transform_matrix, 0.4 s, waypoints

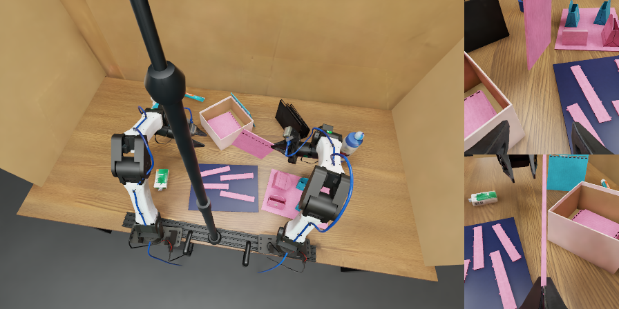R 340 -186 206, 25 89 -37, 96 -27 0, 2. L 372 101 161, 0 -92 -39, -99 5 -10, 45. Camera -126 -47 1003, 46 2 -89, 8 -100 1
right matrix: 0.103 0.963 0.250 0.340 0.358 -0.270 0.894 -0.186 0.928 -0.002 -0.372 0.206; gripper: 0.002
left matrix: -0.108 -0.994 -0.004 0.372 -0.389 0.046 -0.920 0.101 0.915 -0.097 -0.392 0.161; gripper: 0.045

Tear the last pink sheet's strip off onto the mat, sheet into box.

right matrix: -0.016 0.987 0.160 0.346 0.321 -0.147 0.936 -0.156 0.947 0.066 -0.314 0.207; gripper: 0.000
left matrix: -0.115 -0.993 -0.014 0.367 -0.384 0.058 -0.921 0.084 0.916 -0.100 -0.388 0.168
